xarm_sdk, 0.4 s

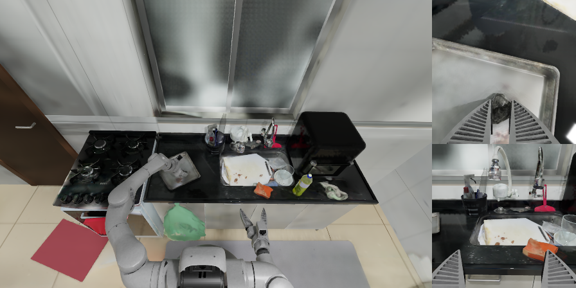R 338 -255 189, 93 2 -36, 2 -100 0, 119. L 671 169 27, 31 -31 -90, -71 -70 -1, 27. Camera -72 -16 1268, 63 -3 -77, -1 -100 3
right.set_servo_cartesian([338.4, -254.5, 189.5, -179.7, -68.7, 0.8])
right.set_gripper_position(841)
left.set_servo_cartesian([670.5, 168.7, 27.3, -179.6, -25.9, -45.5])
left.set_gripper_position(195)

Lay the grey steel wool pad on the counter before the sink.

left.set_servo_cartesian([670.2, 167.4, 29.6, -179.9, -26.0, -45.2])
left.set_gripper_position(140)
